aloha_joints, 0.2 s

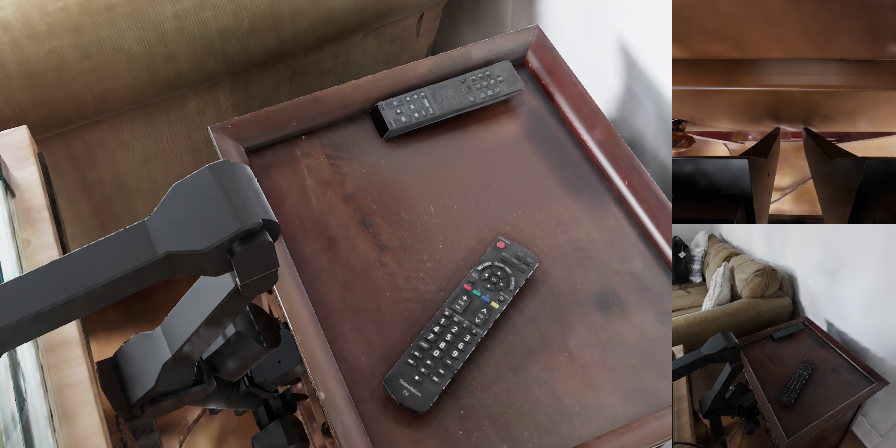R joints 5 173 42 80 2 2, 315 24 42, 62 2 -78, 4 -100 0, 20. Camera 236 -339 1013, 18 50 -85, 94 -34 0
[0.093, 3.028, 0.740, 1.394, 0.035, 0.042, 0.24]

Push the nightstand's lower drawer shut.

[0.090, 3.052, 0.754, 1.442, 0.035, 0.039, 0.23]
